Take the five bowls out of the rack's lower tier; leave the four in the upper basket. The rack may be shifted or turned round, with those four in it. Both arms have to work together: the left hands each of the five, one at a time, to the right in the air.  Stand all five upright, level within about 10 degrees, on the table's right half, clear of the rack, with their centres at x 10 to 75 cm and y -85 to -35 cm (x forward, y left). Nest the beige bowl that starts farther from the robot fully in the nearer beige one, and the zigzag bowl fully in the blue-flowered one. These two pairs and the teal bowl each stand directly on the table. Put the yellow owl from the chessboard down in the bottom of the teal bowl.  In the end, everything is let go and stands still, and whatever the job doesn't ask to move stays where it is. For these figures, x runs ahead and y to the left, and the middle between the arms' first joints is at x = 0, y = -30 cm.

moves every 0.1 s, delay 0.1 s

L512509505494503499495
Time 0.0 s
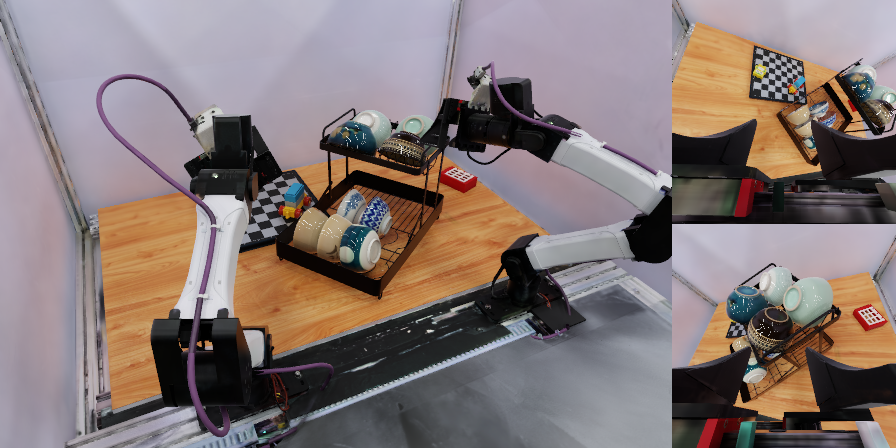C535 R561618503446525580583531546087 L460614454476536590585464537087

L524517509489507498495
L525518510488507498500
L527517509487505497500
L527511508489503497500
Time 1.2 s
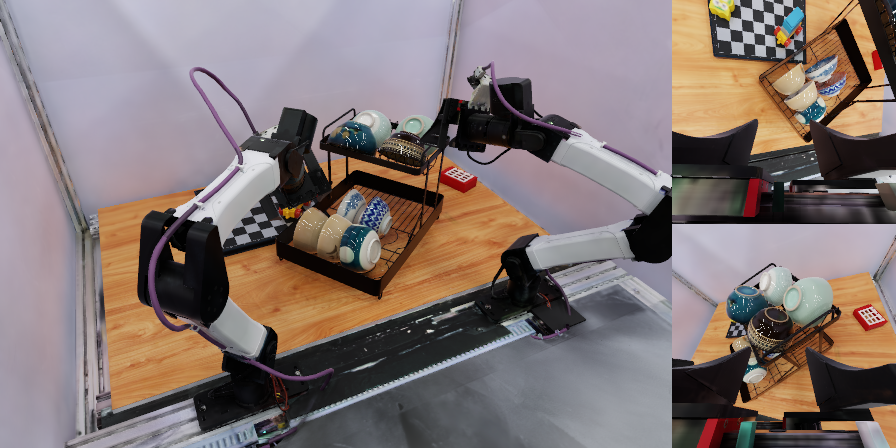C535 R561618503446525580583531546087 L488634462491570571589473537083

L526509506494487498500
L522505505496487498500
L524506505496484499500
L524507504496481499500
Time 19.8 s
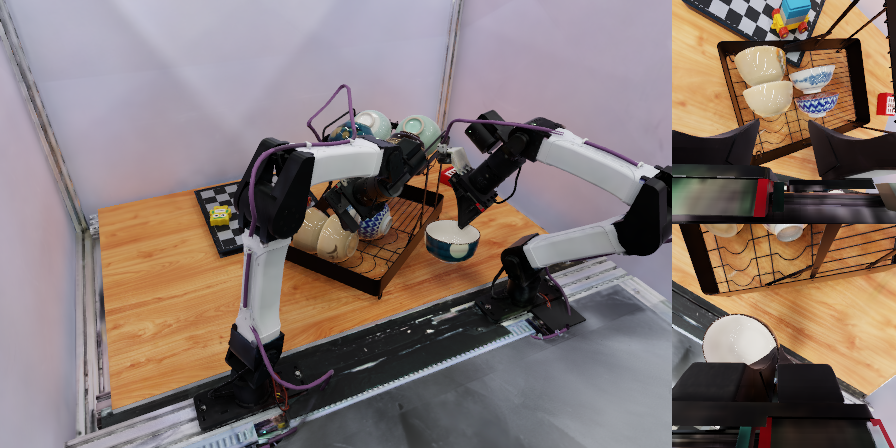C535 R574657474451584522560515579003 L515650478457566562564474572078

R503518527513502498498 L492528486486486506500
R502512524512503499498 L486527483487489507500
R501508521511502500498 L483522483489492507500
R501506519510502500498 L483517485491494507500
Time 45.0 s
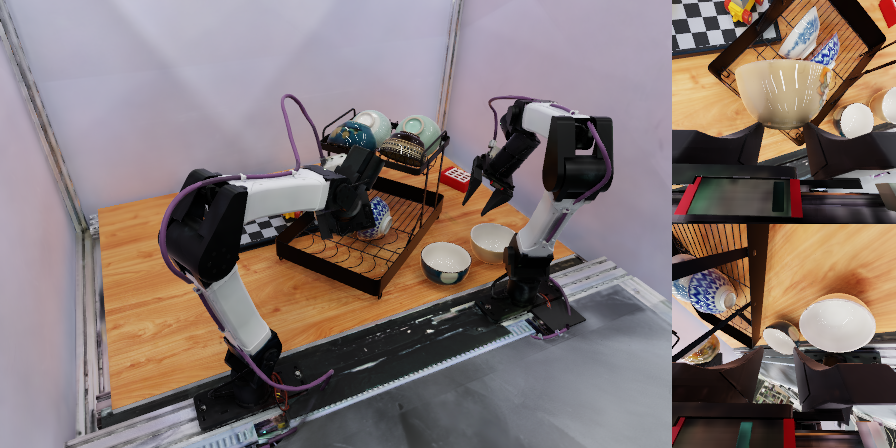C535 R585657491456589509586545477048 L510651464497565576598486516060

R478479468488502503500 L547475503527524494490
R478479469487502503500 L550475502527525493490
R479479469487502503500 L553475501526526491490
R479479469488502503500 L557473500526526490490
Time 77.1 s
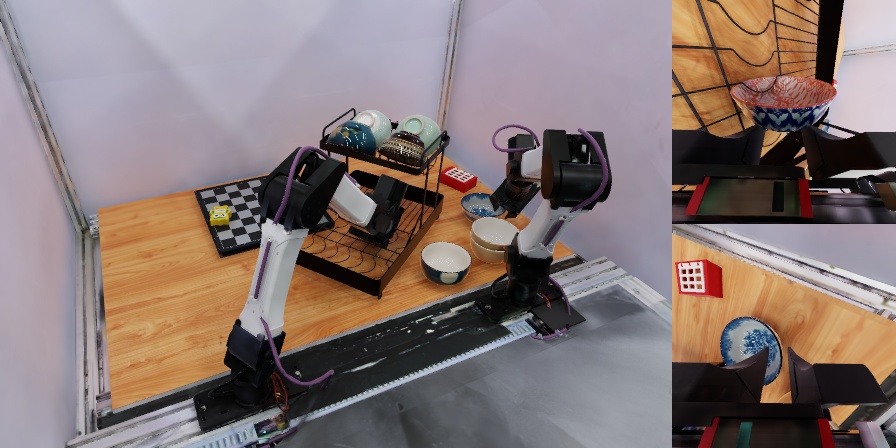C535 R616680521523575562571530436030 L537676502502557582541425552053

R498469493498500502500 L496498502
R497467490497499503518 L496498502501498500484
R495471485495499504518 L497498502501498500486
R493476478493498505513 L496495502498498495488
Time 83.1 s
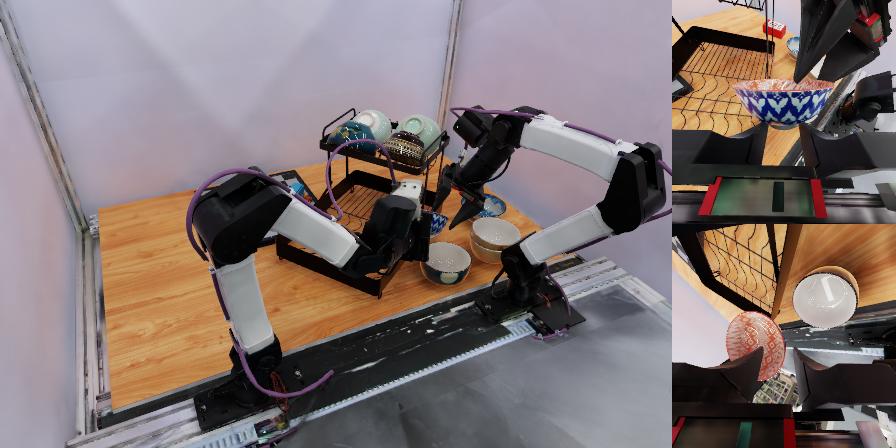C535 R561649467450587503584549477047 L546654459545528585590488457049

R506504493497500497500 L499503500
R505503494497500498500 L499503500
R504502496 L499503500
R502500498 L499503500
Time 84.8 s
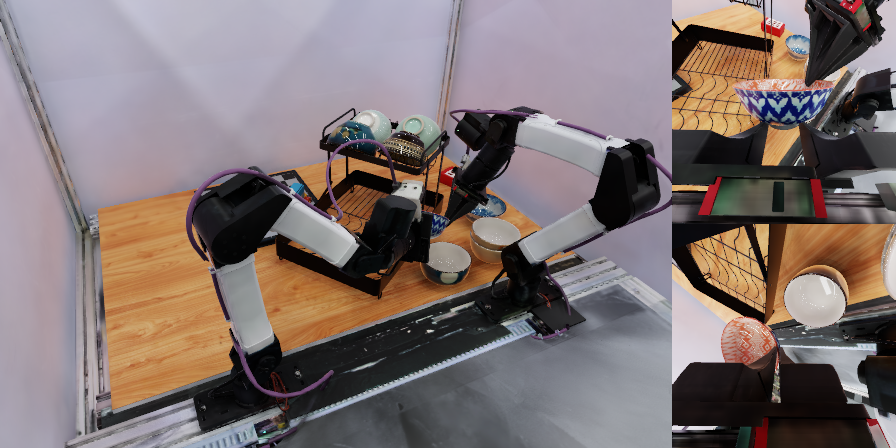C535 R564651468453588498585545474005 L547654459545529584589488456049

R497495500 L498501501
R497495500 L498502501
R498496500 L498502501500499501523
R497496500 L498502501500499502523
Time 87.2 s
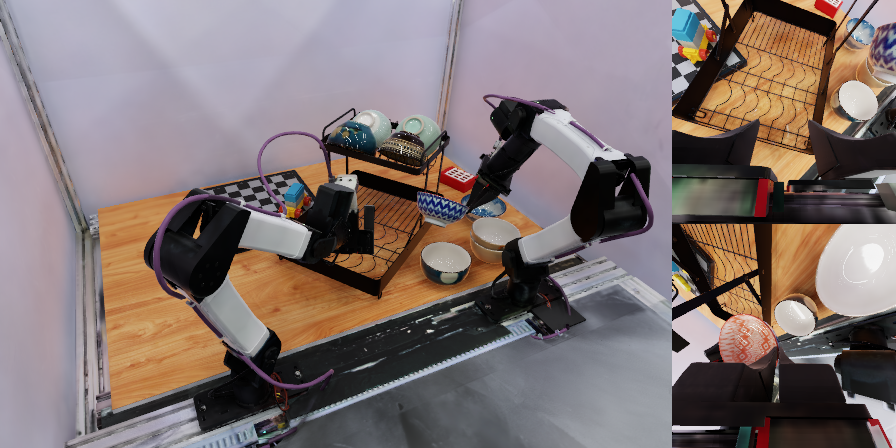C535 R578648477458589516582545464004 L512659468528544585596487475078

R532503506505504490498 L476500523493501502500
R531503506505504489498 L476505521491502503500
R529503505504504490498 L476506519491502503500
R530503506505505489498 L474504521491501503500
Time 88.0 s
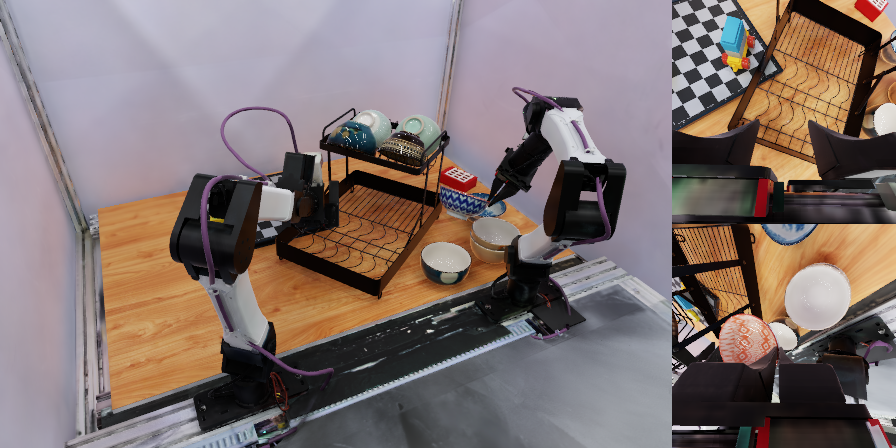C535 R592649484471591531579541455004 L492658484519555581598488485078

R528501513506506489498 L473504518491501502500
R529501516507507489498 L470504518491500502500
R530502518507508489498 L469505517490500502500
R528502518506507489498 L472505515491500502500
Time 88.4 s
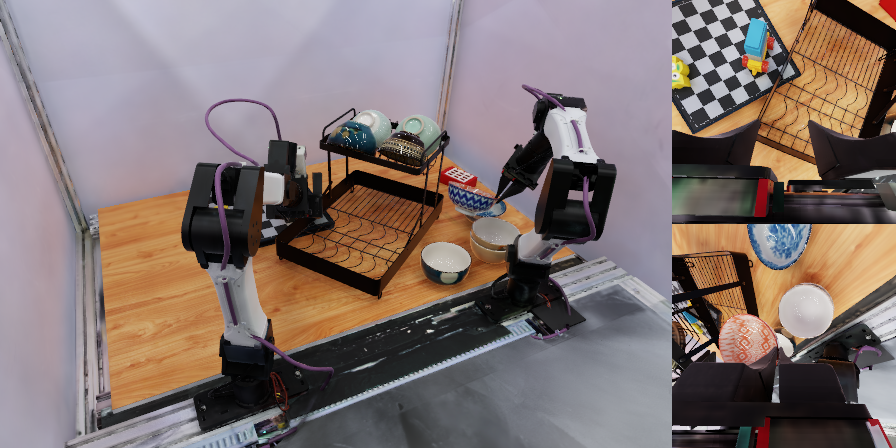C535 R598648488479590539578539451004 L481658491514561578599490491078

R528502520506508488498 L469506515490499502500
R528503522506509488498 L468507514490499502500
R526502521506509489498 L470506513490499501500
R526503523506511489498 L466507512490498501500
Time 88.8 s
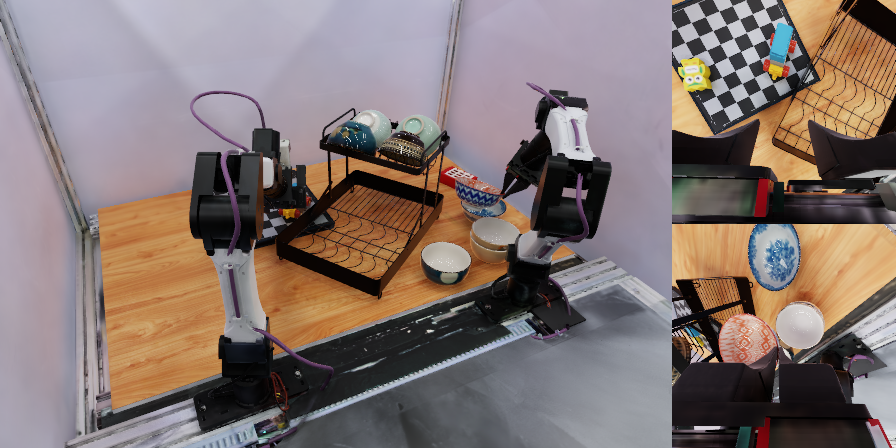C535 R603648494487588545578538449004 L470658498508567574600492497078

R525503525506512489498 L464508511489498501500
R523504524506512490498 L468507509489499501500
R522506526506513490498 L465508509489498501500
R520507527506513489498 L464509507488498501500
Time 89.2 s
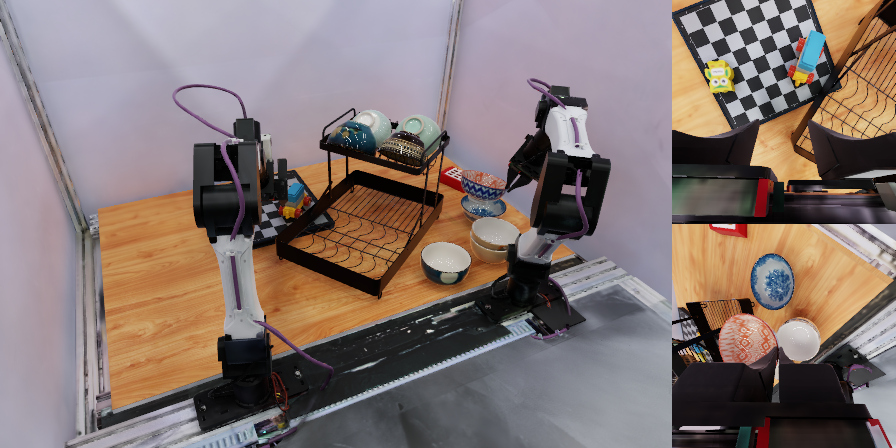C535 R607648499495586550575537445004 L460658502503572570600494502078

R518509526505512490498 L468509505489498501500
R519512527505514490498 L465511506488498501500
R521512528507515489498 L464513506487497501500
R520512526507514489498 L466512506488497501500
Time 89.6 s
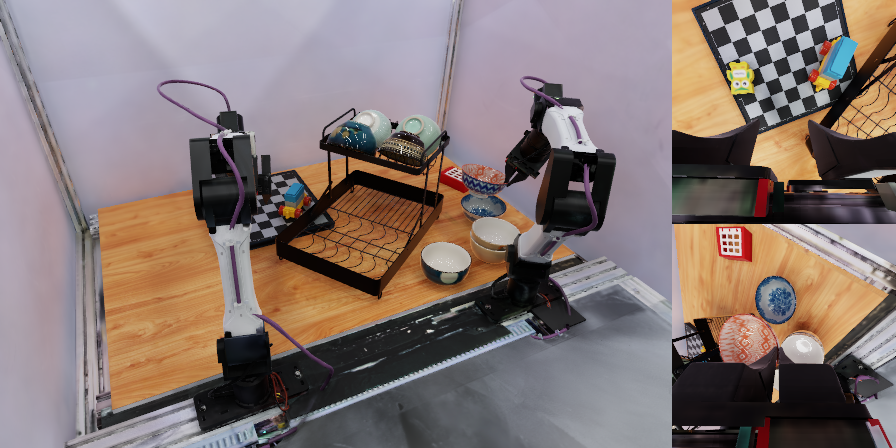C535 R609649506502584555573536442004 L449659506498577564600497507078

R520514527507514489498 L463515507488497501500
R521515526507514490498 L465517504488497501500
R520516525507514490498 L468517506489497501500
R519512519506512491498 L477515501491498501500
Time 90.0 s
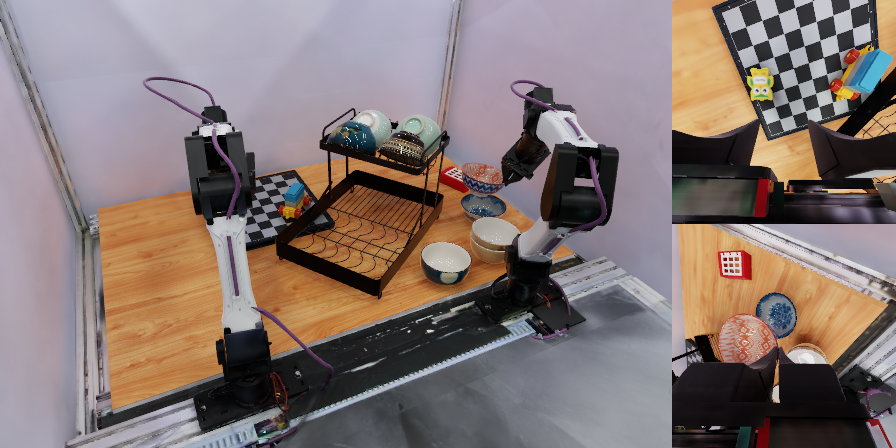C535 R610652513511581558570535438004 L438661512494581558599500511078

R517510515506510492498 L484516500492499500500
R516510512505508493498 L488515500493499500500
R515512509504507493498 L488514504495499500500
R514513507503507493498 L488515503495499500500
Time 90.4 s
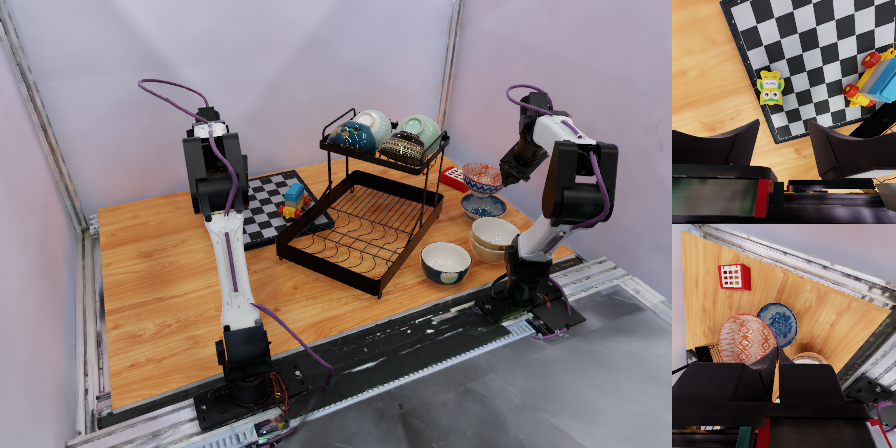C535 R612655516515579560568535436004 L433664514491584554599502513078

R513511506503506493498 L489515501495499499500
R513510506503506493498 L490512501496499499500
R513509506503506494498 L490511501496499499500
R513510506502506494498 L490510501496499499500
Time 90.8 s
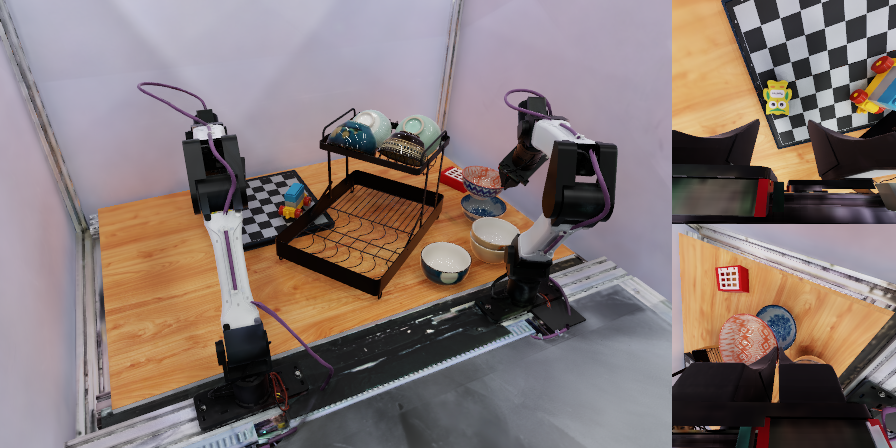C535 R612658517516578560568535435004 L431666516491585552599502514078

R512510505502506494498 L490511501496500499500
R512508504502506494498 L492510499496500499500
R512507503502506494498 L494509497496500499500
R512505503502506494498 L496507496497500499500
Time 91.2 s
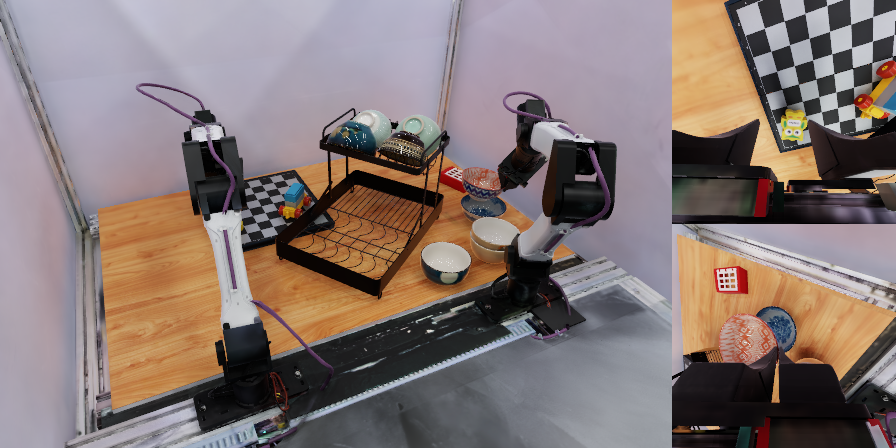C535 R612659518517578560567536435004 L429668517490586551599503515078

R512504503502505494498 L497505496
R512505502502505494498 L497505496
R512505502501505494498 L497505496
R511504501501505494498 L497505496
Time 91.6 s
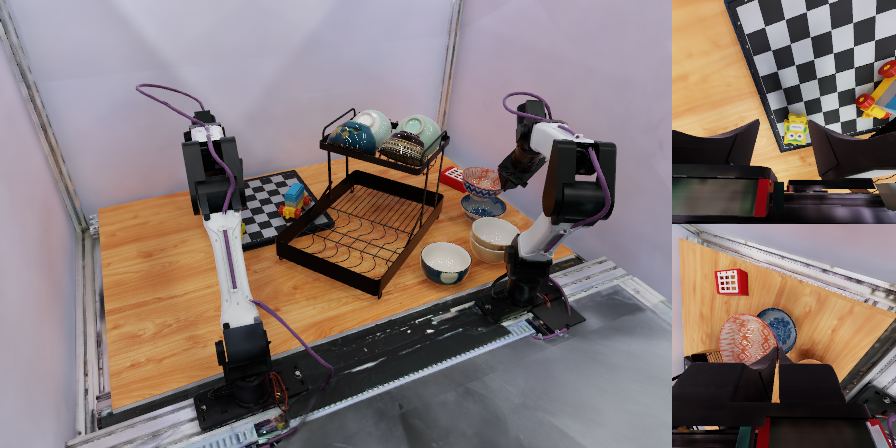C535 R613660518518578560567535434004 L429668517490586550599503515078

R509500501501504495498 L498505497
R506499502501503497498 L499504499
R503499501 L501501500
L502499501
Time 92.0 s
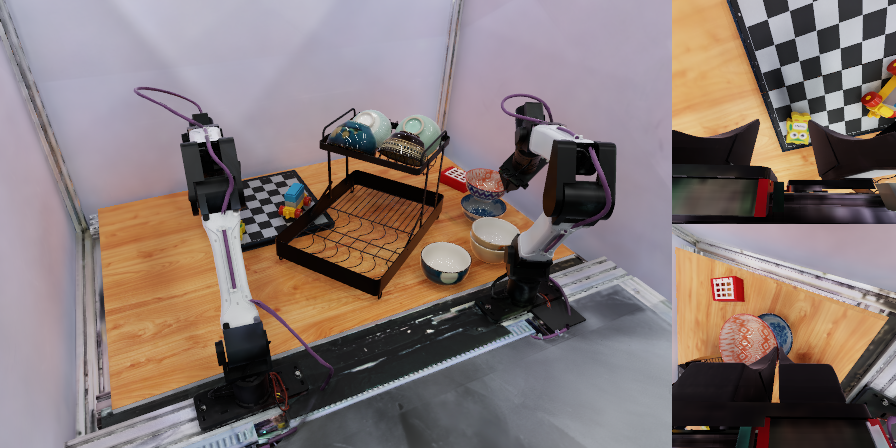C535 R615660519524576560566533432004 L428670516490587548599503515078

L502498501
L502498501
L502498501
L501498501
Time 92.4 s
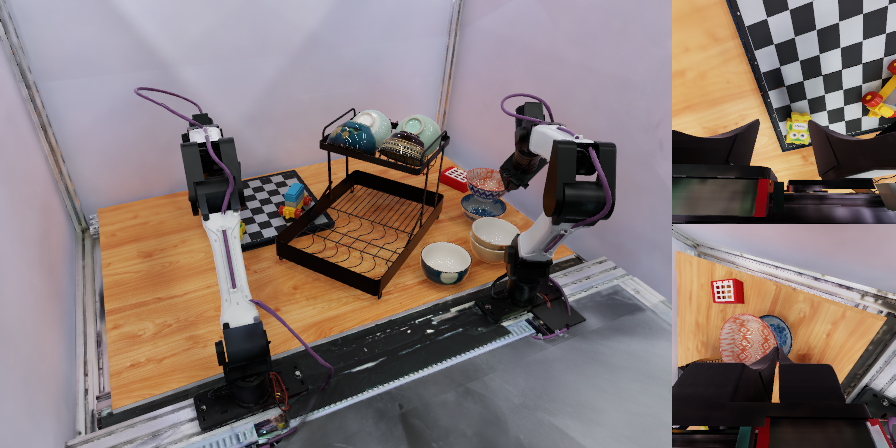C535 R616660519525576560565533432004 L428670516491587548599502515078

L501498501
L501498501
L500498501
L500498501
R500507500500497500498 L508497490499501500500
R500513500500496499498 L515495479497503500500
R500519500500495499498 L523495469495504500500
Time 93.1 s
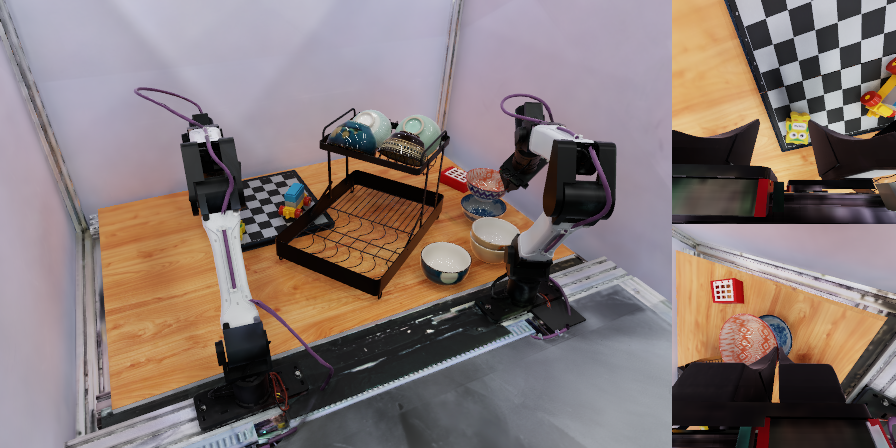C535 R615661519524576560566533432004 L428670515491588548599502515078

R500520502501494498498 L527489464494505500500
R501517505503494498498 L527490474495506500500
R501516506503495499498 L527498483495507501500
R501514507503496499498 L519514494495505501500
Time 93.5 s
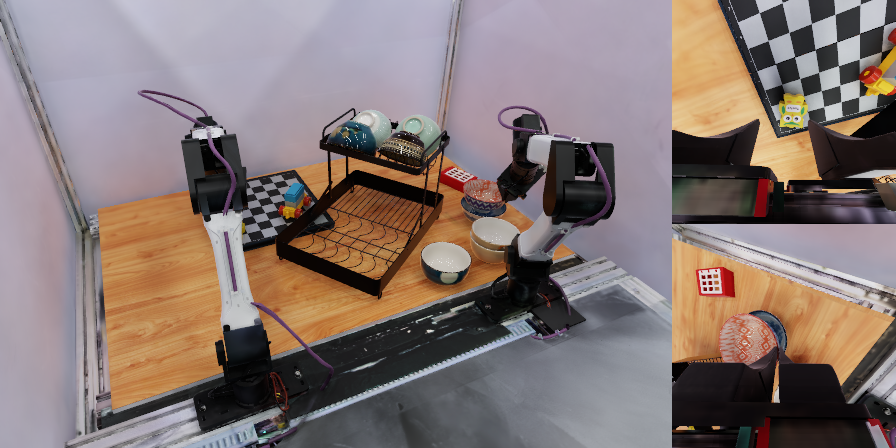C535 R615668517523577560568531434004 L433669508493590544599502511078

R502512507503496499498 L512525497495503500500
R502509506504497499498 L505527501496501500500
R502505505504497499498 L502527501496501500500
R502503505503498499498 L503529500496501500500
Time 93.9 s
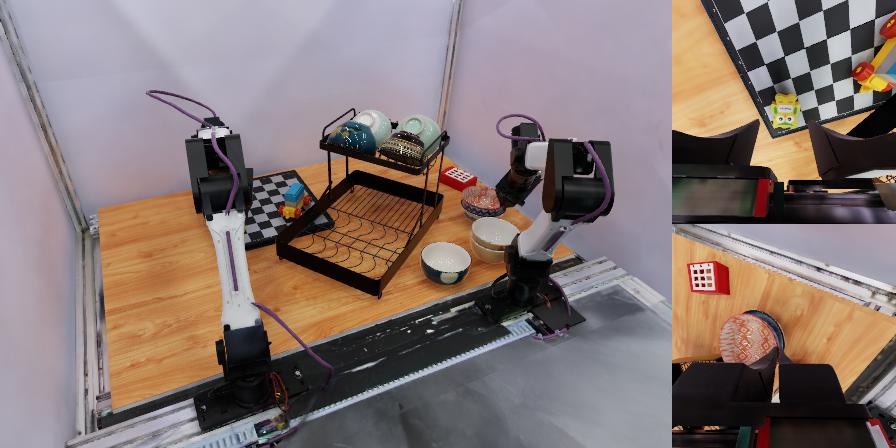C535 R615673518522576561570531435004 L436671508495590543600502508078

R501503504502498500498 L503526499
R501504503 L503523499
R501505502 L503523498
R501505501 L503525497
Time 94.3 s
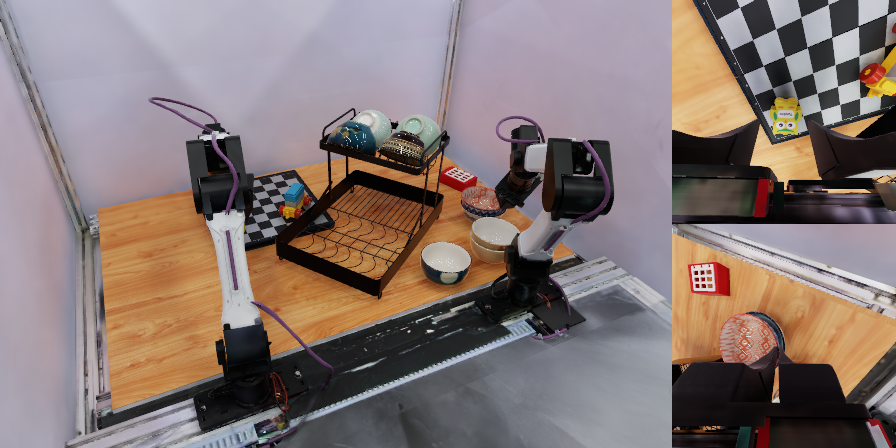C535 R615674519522576562570532436004 L436675509495590542600502508078

R501505501 L503525497
R501506501 L504525497
R501506500 L504523497
R501505500 L504520496
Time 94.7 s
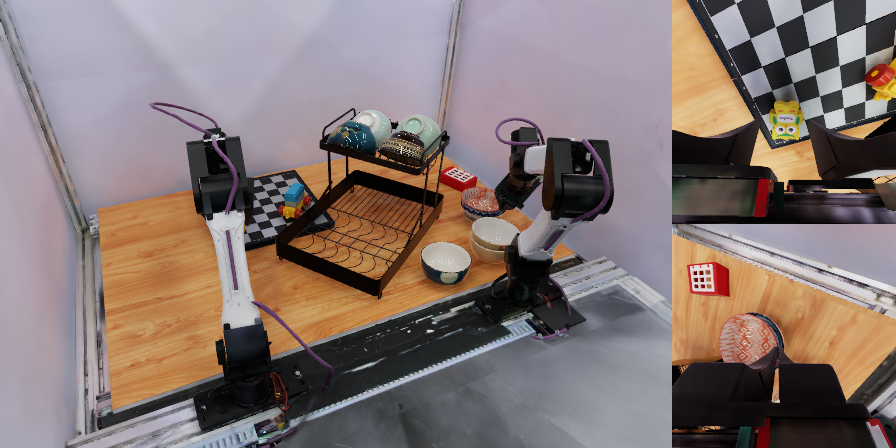C535 R615675519522575562570532436004 L436678510495590542600502508078

R501503500 L504517496
R501502499 L504516495
R501502499 L504515495
R501502499 L504515495497500500500
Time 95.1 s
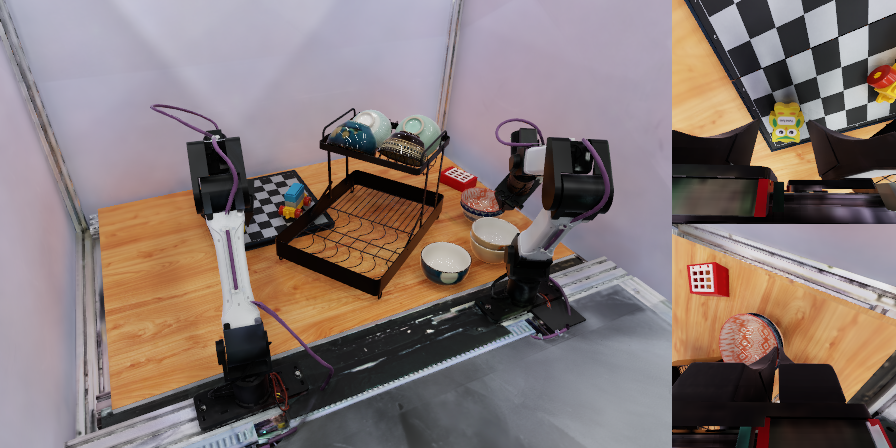C535 R615675519522575562570532436004 L436679510495590543600502508078

R501502499 L504514495497500500500
R501502499 L503509497
L502503499
hold
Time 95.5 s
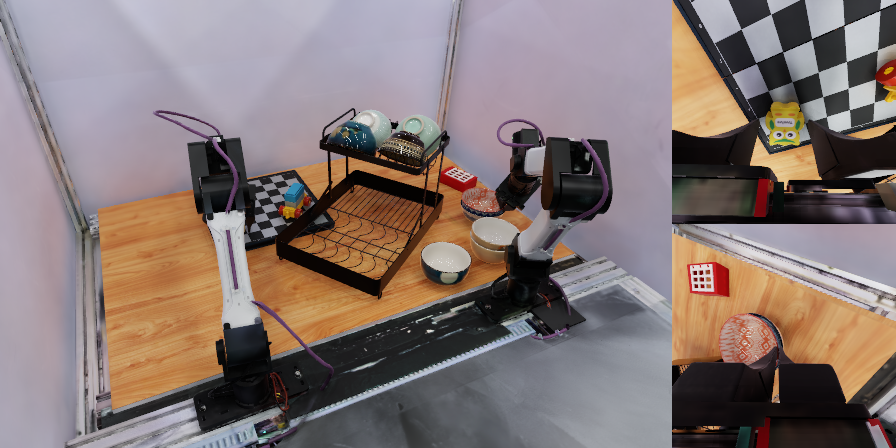C535 R616676519521575563571533437004 L437682509495591541600502508078

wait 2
R499501499
R499501499
R499501499499500500528 L500501499500500500466
R499501499499500500528 L500501499500500500466
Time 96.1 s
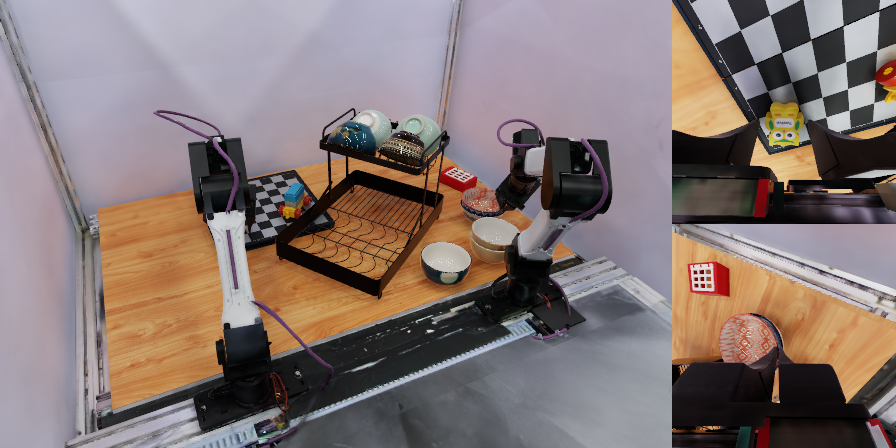C535 R616676519521575563571533438005 L437682509495591541600502508074

R500502498499500500524 L500501498499500500475
R500502497 L501501497499500500490
R500502497 L500501497499500500490
R500502498 L500501497499500500490
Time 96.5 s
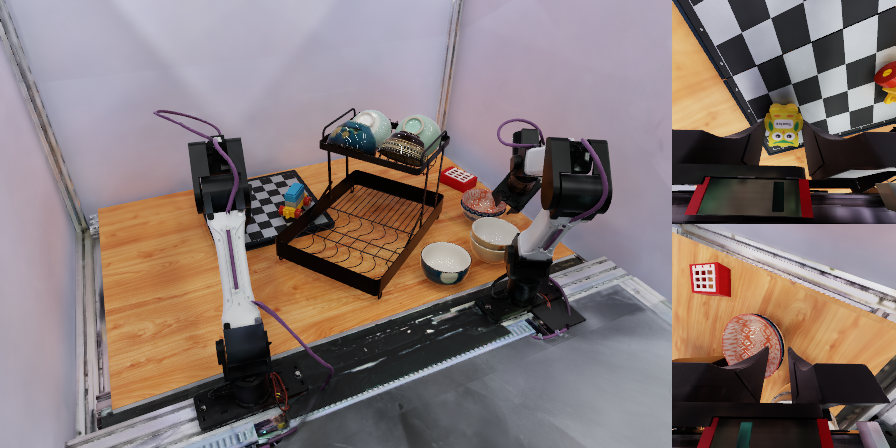C535 R615675520521574564571533438030 L437682509495591542600502508055

R500502498 L501501497
R501486498 L507485490499501500490
R500470498 L513469482500503500490
R501454499 L524458474501505500490
R501439504 L532446472503507501490
R501441501 L535442477507509501490
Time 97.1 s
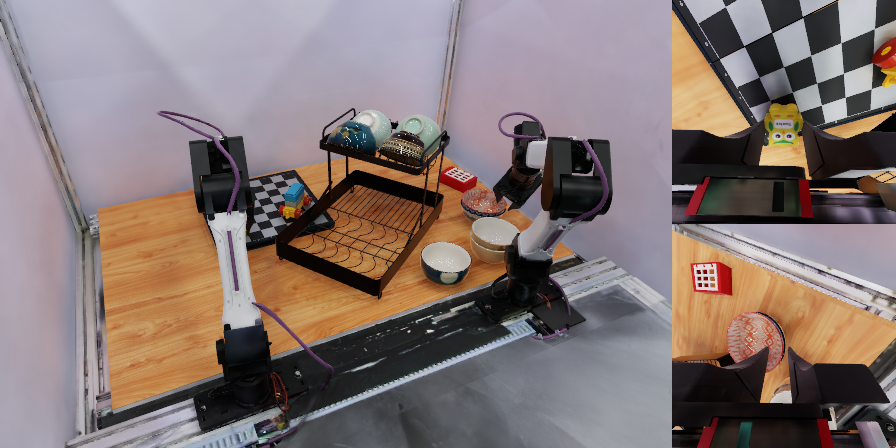C535 R615669519521576562571532437030 L441680503496593538600502505055

R500449497 L534443483509510502490
R500462494 L527454487509508502490
R500475494499500500540 L528463487508509501490
R500486494499500500540 L531467486507509501490
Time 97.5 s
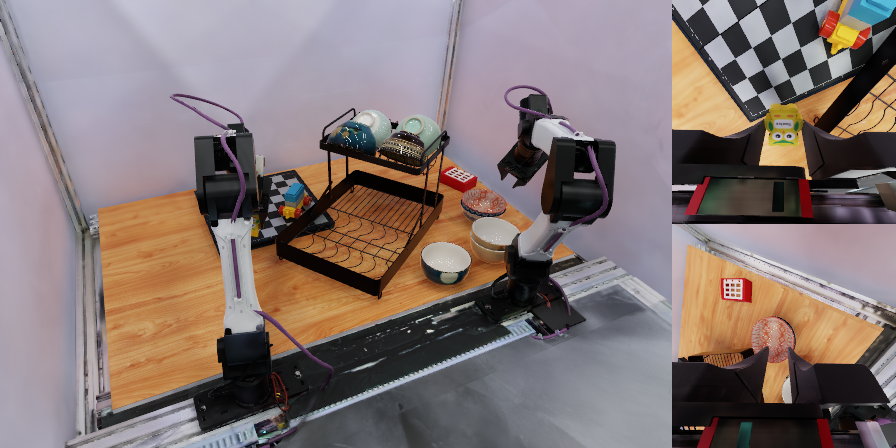C535 R616655521521575563571533438036 L452669496499591542600503497055

R500492496499500500540 L529468488508509501490
R500490498501500499519 L532464489509509501490
R500489501502500499514 L532463488510509501490
R501488502503500499505 L529466490510508501490
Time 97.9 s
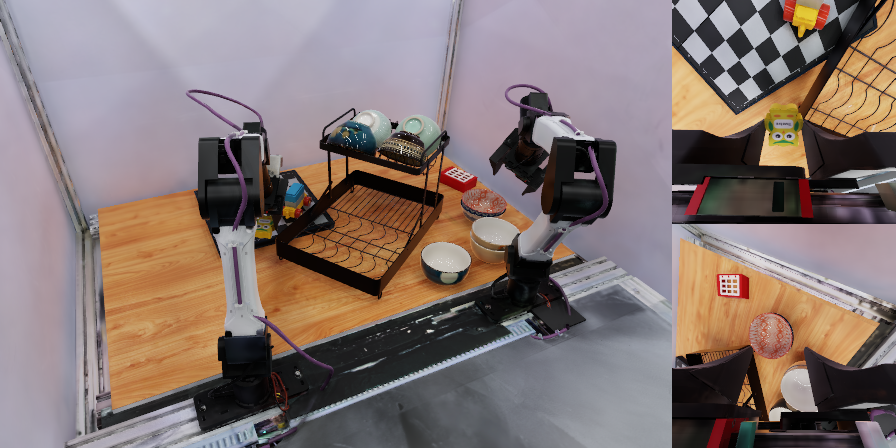C535 R615655519520577561571531437086 L463664489503590544599503486055

R502488503503501499500 L532468489510509501490
R502490502503501499500 L533469489510509501490
R500494501 L530472491510508500490
R501498500 L532471491510508500490
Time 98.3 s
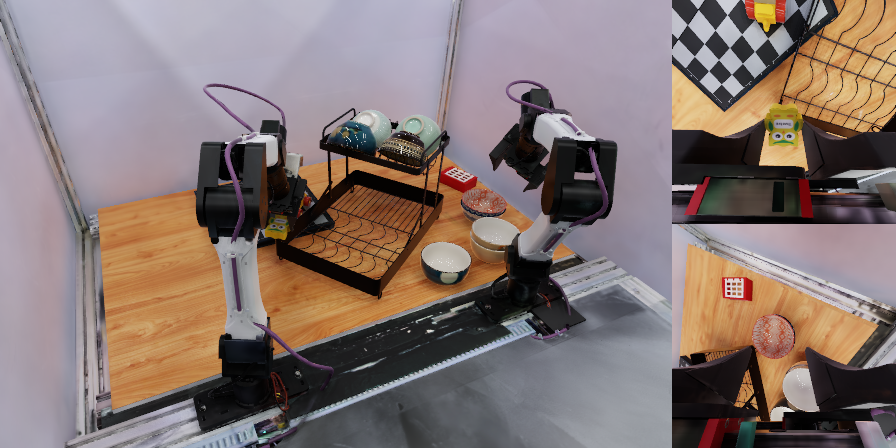C535 R615653519521575563571532438086 L473661484507589546597505477055

L533470492511508500490
L531472494511507500490
L534472492511507499490
L535472492512507498490
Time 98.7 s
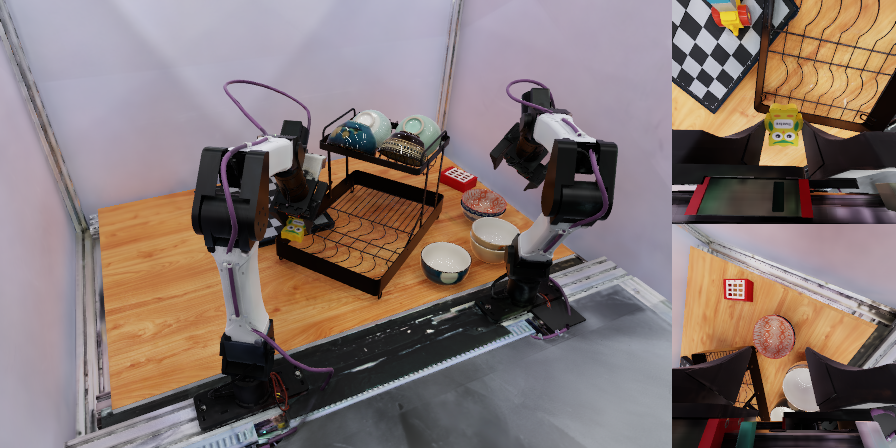C535 R616652519521575563571532438086 L483658478511587547594507466055

L532473494511506498490
L534472494511506498490
L536472495512506498490
L533474496511506498490
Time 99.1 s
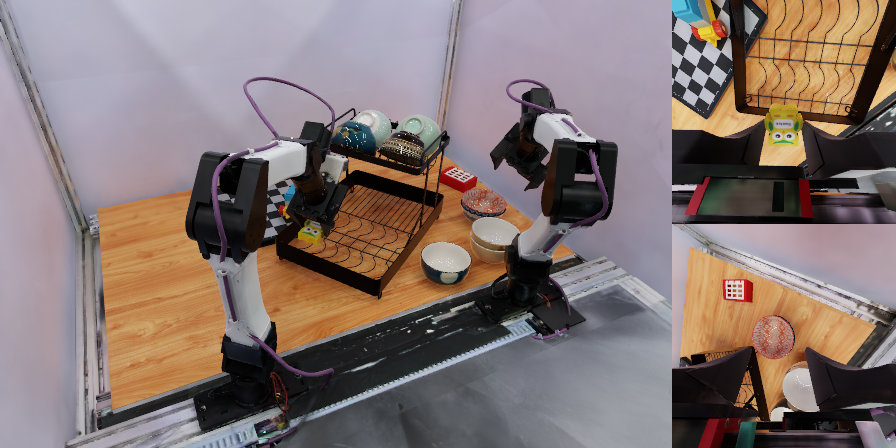C535 R616652519522575563571532437086 L495655473516585550589509456055

L536474494511506497490
L536473495511506497490
L534473496510505496490
L537473495510506496490
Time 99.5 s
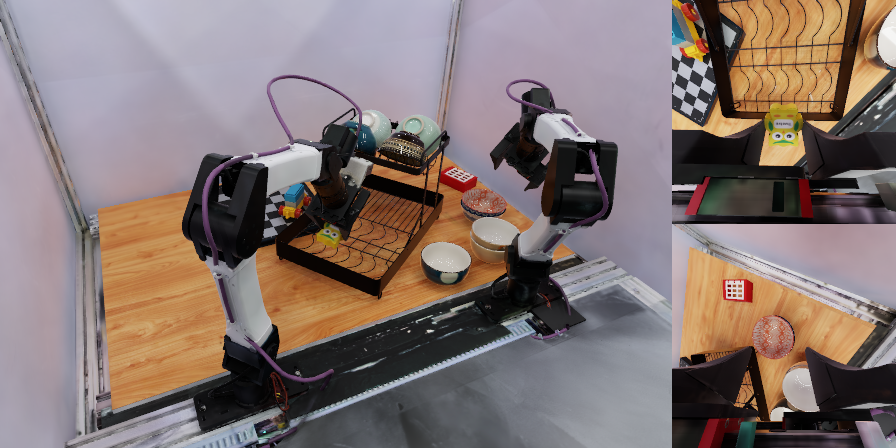C535 R616652519522575563571532437086 L507654468520584551584512446055

L538473496510505496490
L536472498510505496490
L541470499510505495490
L543469502510505495490
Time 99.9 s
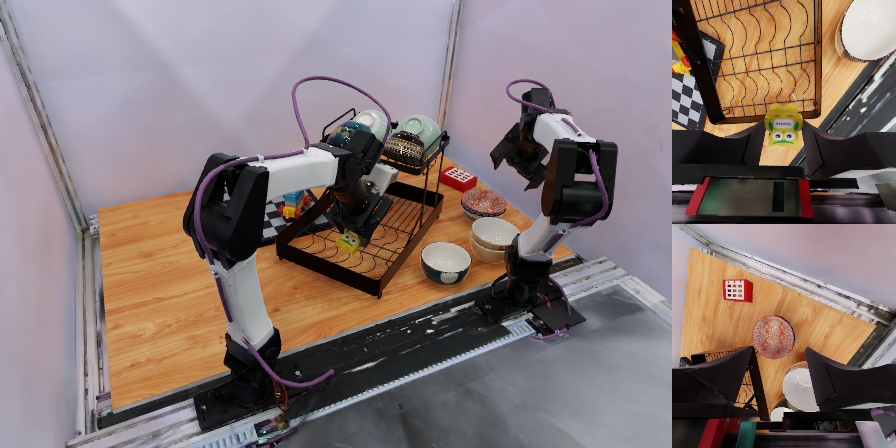C535 R616652519522575563571532437086 L516653462523583550579514440055

L542469505510504494490
L545472505508505495490
L545475505507505495490
L543475506507504495490
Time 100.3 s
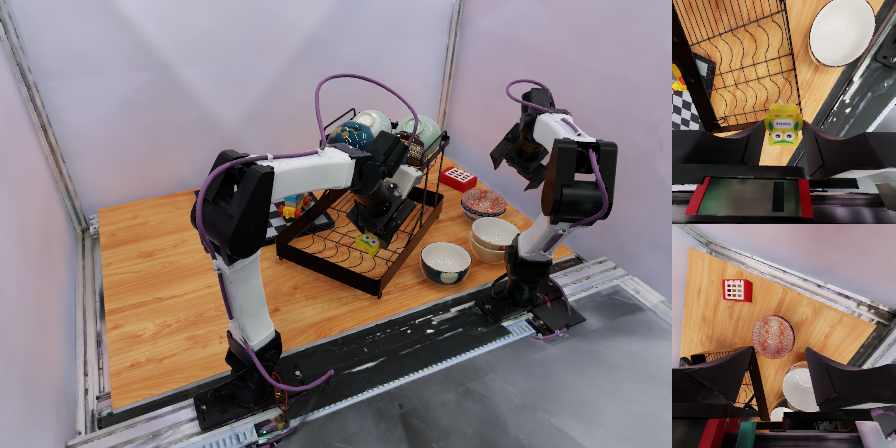C535 R616652519522575563571532437086 L529651460528582550572517433055

L545477505505505495490
L547478506504505496490
L544478508504504496490
L545483510501503497490
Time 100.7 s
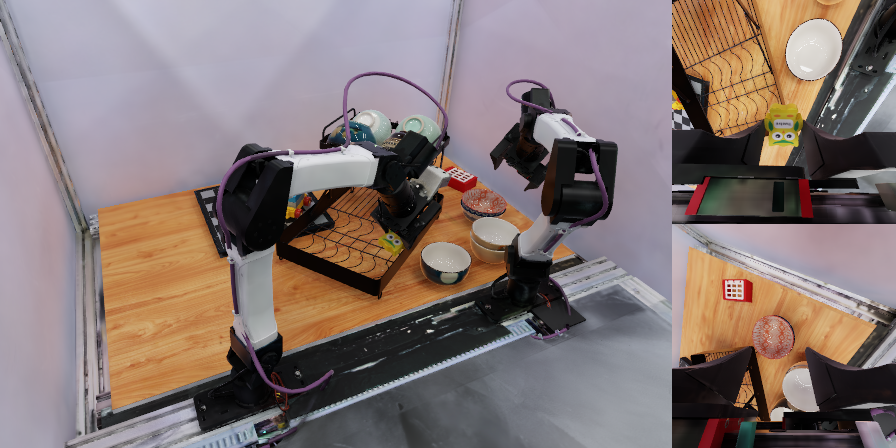C535 R616652519522575563571532437086 L542650459532581548566517427055

L543487512498503498490
L539488514497502498490
L538494517494501498490
L535499518491501499490
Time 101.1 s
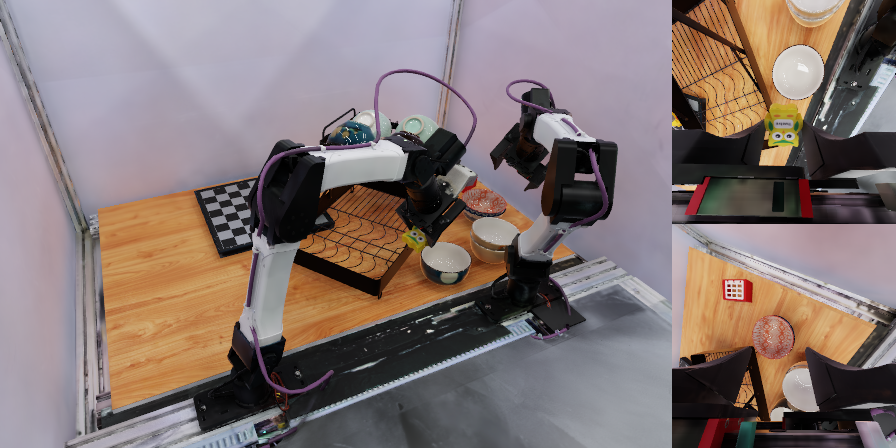C535 R616652519522575563571532437086 L552652462531584545564517425055

L533498518491500498490
L530505520490500498490
L524508516490500499490
L522506517490499499490
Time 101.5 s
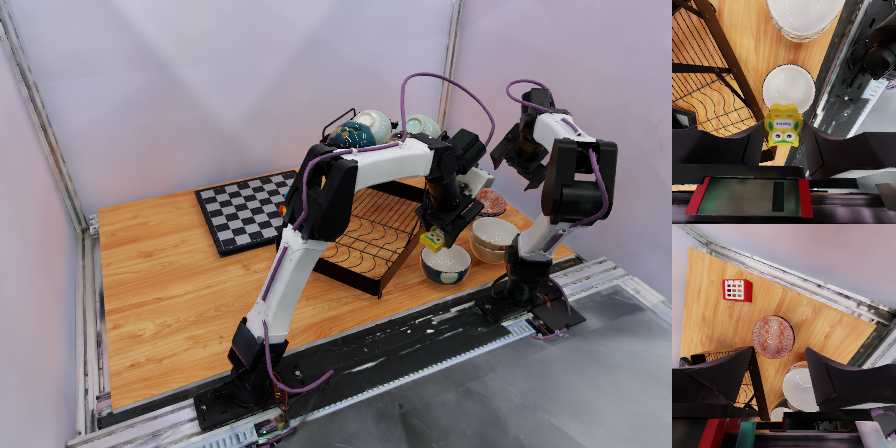C535 R616652519522575563571532437086 L563657467530588537562512422055

L514500514493498498490
L507500510495498498490
L502499506496498497490
L504497509498498496490
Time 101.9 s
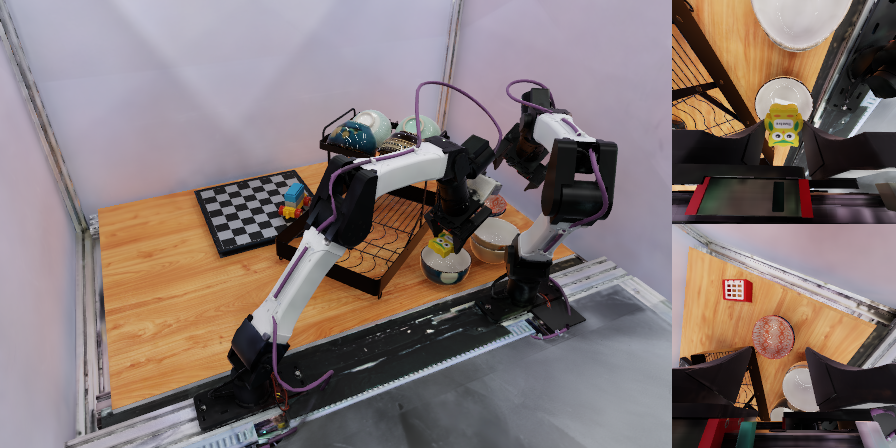C535 R616652519522575563571532437086 L567663470527592529561507421055

L507497512499498495490
L507496513500498495490
L507494513500498495490
L508492513500498494490
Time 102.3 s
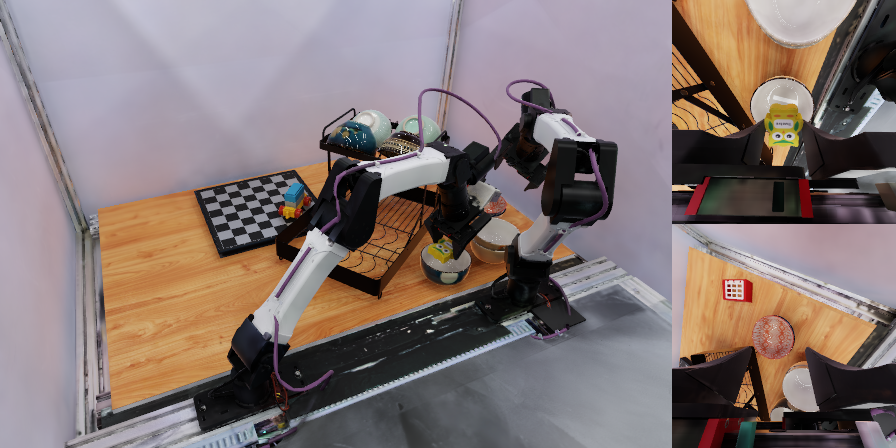C535 R616652519522575563571532437086 L568667470526593527561506421055

L508491513501498494490
L507492513500498495490
L506490512501498495490
L506488512501498494490
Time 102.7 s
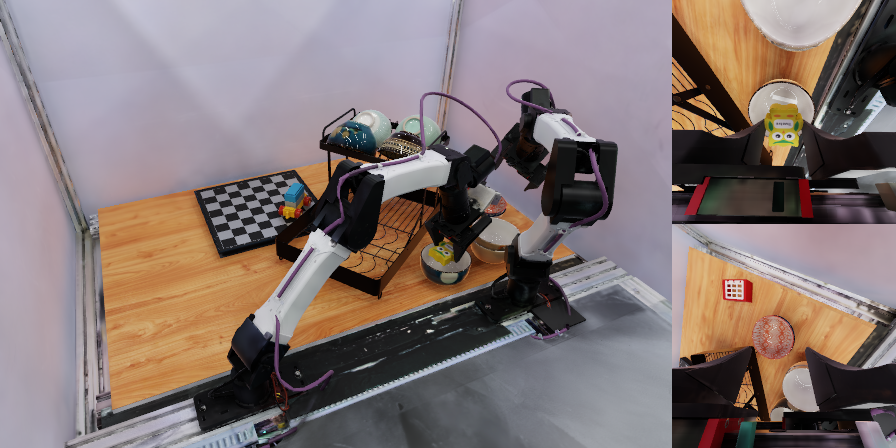C535 R616652519522575563571532437086 L569669471526593526561505421055

L503486510501498495490
L503485510501498494490
L503485510501498495490
L503485510501498495490
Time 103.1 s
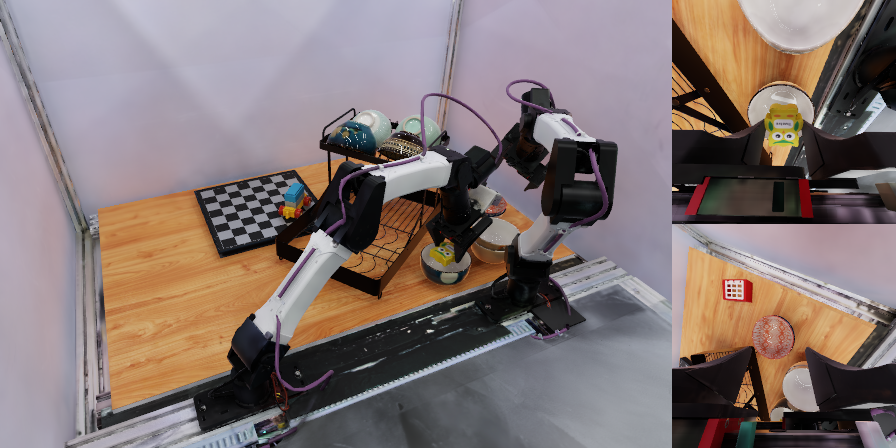C535 R616652519522575563571532437086 L569670471526593525561504421055

L503485510502498495490
L503490506501499496490
L501497501
L502497499
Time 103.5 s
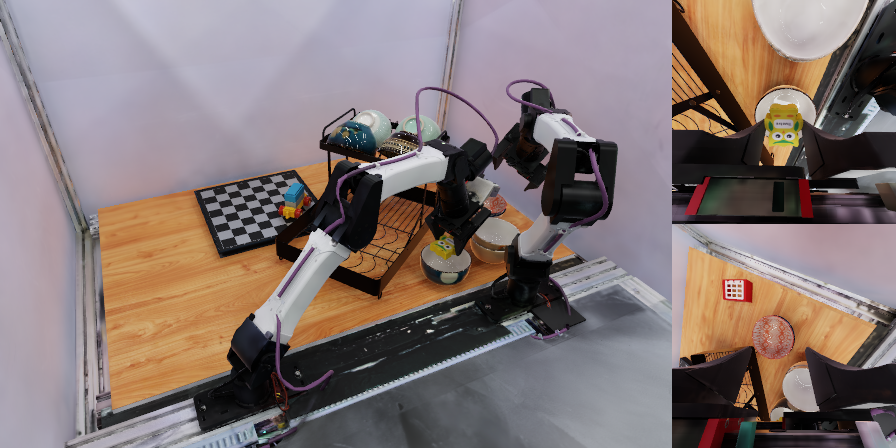C535 R616652519522575563571532437086 L569667474529592527563503422055

L502497499
L502497500
L502497500
L501497500
L501498500
L501498500
L501498500
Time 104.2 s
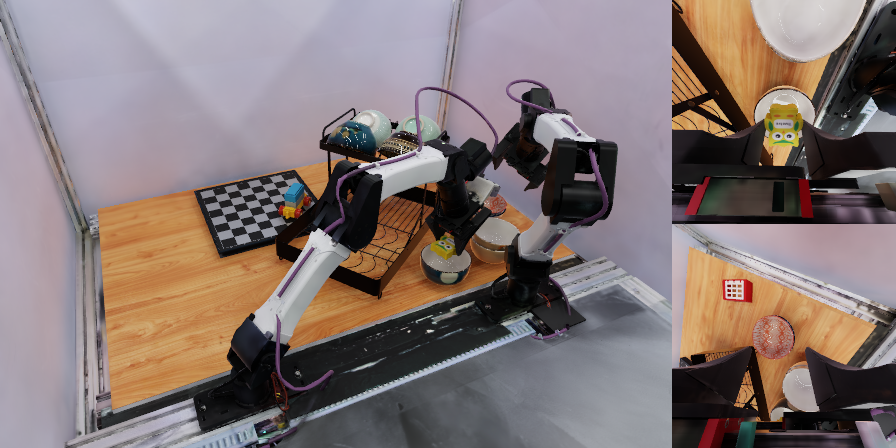C535 R616652519522575563571532437086 L570667473530592526562502422055

hold
L500498499
L500498499
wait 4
L499509499
L498519497501499501490
L498526497
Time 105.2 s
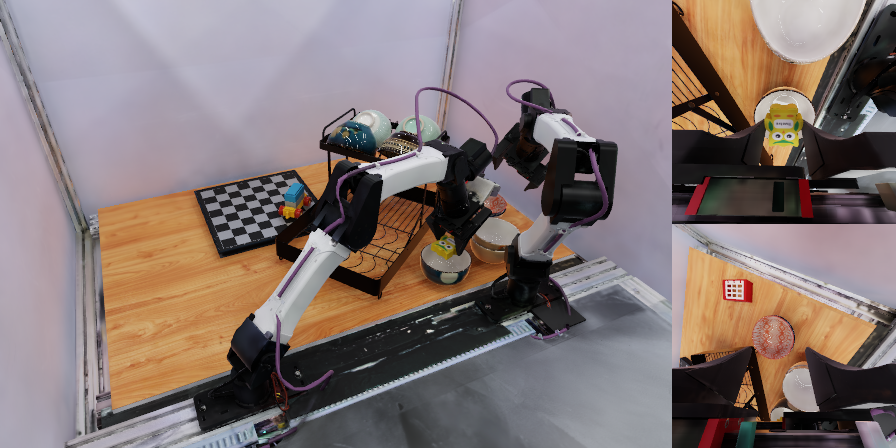C535 R616652519522575563571532437086 L570668473530592526562502422055

L500524500
L504517503503499498490
L506507504503499497490
L505504504503499497490
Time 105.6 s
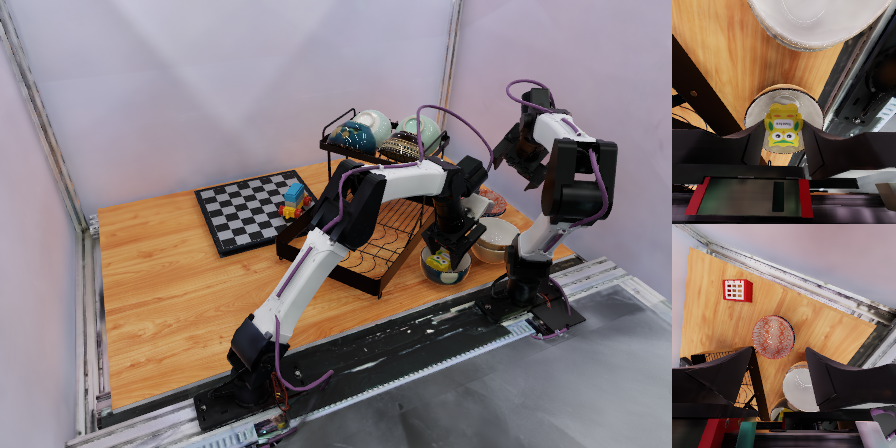C535 R616652519522575563571532437086 L568678472528593525563502422055

L505503504503499498490
L503506502
L501507501
L501509500
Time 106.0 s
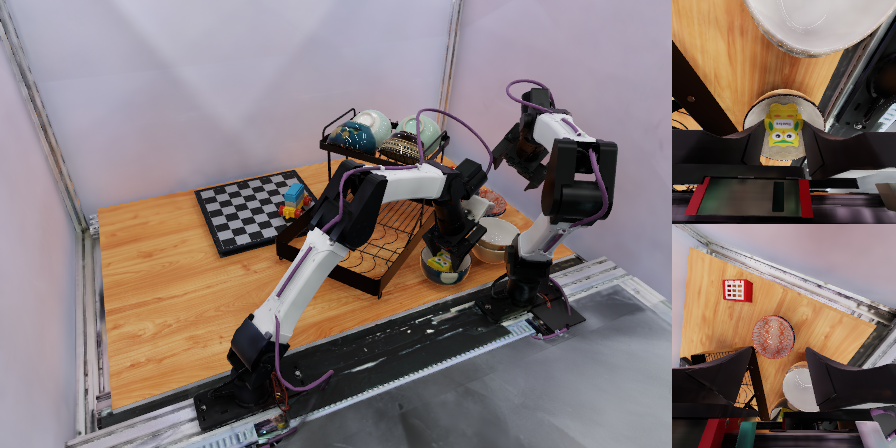C535 R616652519522575563571532437086 L569679473529592526563502422055

L500510500
L501507500
L501505501
L501502501
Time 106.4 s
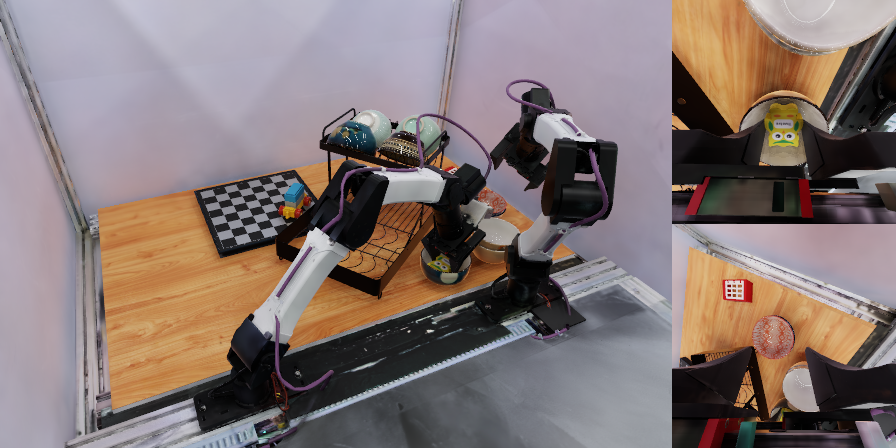C535 R616652519522575563571532437086 L569682473529592526563502422055

hold
hold
hold
hold
